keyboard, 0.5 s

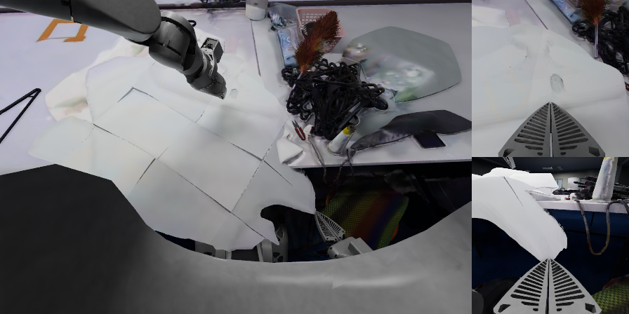R 310 744 172, -34 34 88, 93 0 36, 0. L -54 492 547, 21 85 48, 91 0 -41, 0. Base. Head 0 60. Camera 653, 0 87 50, 100 1 0

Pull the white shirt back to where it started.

R> a3 r5 i2 j1
